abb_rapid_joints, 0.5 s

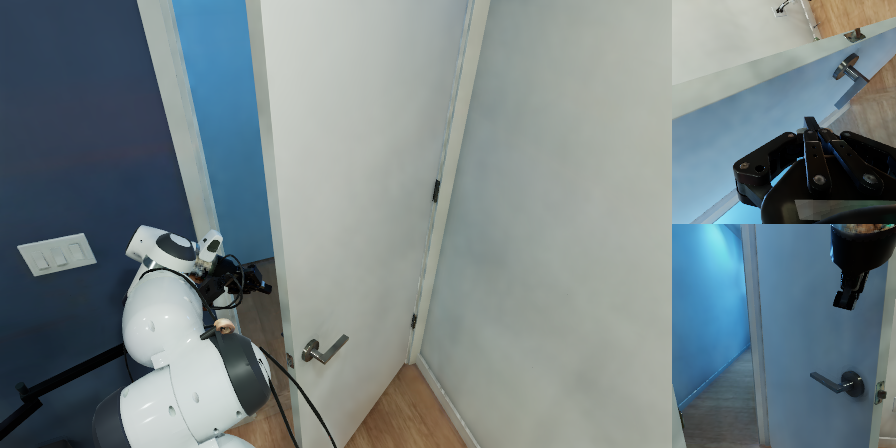R joints 6 -12 53 -121 -42 96 44, 381 306 1148, 56 -57 -61, -18 63 -75, 1. Camera -164 -256 1923, 68 43 -59, 54 -84 0
MoveAbsJ [5.8,-11.7,53.5,-120.6,-42.2,96.2,43.9], vmax, fine, tool0;
g_MoveTo 0.7;

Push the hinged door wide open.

MoveAbsJ [5.5,-15.0,49.3,-123.9,-42.0,100.6,40.6], vmax, fine, tool0;
g_MoveTo 0.4;
